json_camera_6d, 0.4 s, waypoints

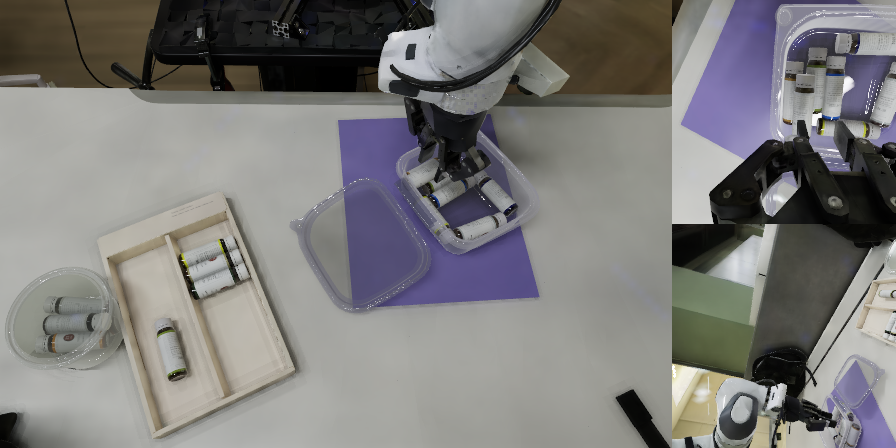R 136 -83 645, 2 39 92, 56 76 -34, 32. Camera 617, 1 -46 -89
{"arm": {"position": [0.136, -0.083, 0.645], "rotation": [0.831, -0.520, 0.198, 0.556, 0.760, -0.337], "gripper": 0.032}}

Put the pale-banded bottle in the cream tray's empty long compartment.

{"arm": {"position": [0.136, -0.092, 0.653], "rotation": [0.851, -0.489, 0.194, 0.526, 0.778, -0.344], "gripper": 0.032}}
